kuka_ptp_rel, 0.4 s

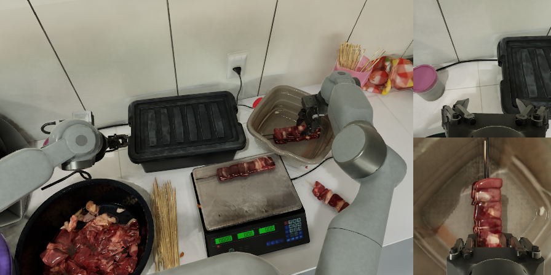R joints 40 47 -130 30 55 23 -59, 630 -591 67, 21 2 -98, 98 -6 20, 45. L joints 126 55 -96 -95 -150 27 -55, 624 101 254, 59 -7 -81, -12 -99 0, 88. Camera 72 -49 972, 56 -16 -81, -26 -96 0

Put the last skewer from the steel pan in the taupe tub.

R: PTP_REL {A1 -0.02, A2 0.01, A3 -0.04, A4 -0.05, A5 0.05, A6 0.03, A7 -0.01}
R: GRIP(56.9)
L: GRIP(89.4)
